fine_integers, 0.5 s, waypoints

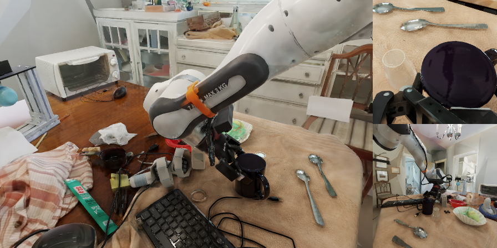R 491 32 75, -76 -26 -59, -34 94 3, 88. Camera 378 533 518, 46 -72 -51, -85 -53 -2
49139,3201,7498,3982,-21736,1584,8820

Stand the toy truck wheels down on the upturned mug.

49801,2328,14174,2950,-23138,1592,8820
